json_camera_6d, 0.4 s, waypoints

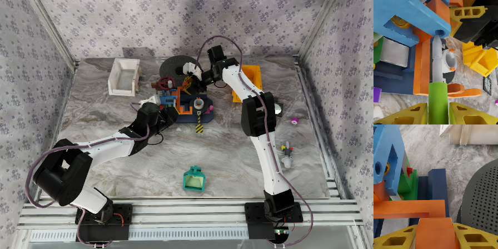R -5 -161 1058, -85 27 46, 1 -86 51, 20. L -52 -45 961, 51 -40 77, 66 -39 -64, 13. Camera 947, -1 -49 -87
{"right": {"position": [-0.005, -0.161, 1.058], "rotation": [-0.534, -0.435, -0.725, 0.005, -0.859, 0.512], "gripper": 0.020}, "left": {"position": [-0.052, -0.045, 0.961], "rotation": [-0.551, -0.832, -0.066, 0.663, -0.388, -0.640], "gripper": 0.013}}

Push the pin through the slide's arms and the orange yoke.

{"right": {"position": [-0.005, -0.163, 1.055], "rotation": [-0.526, -0.432, -0.733, 0.002, -0.862, 0.506], "gripper": 0.006}, "left": {"position": [-0.052, -0.050, 0.963], "rotation": [-0.544, -0.837, -0.063, 0.663, -0.383, -0.644], "gripper": 0.000}}
